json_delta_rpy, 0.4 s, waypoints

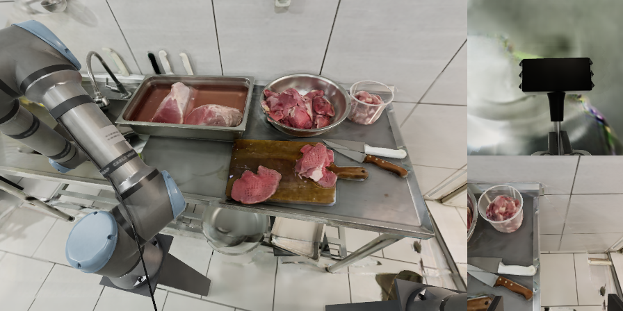R 373 -449 686, 51 -1 -86, -1 -100 0, 87. L 422 787 89, -1 12 -99, -100 -4 0, 7. Camera -51 21 919, 56 19 -81, 20 -98 -10

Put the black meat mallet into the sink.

{"left": {"position": {"x": -0.1, "y": -1.3, "z": -7.6}, "rotation": {"roll": -0.4, "pitch": 0.2, "yaw": 0.2}, "grip": 0.00}}
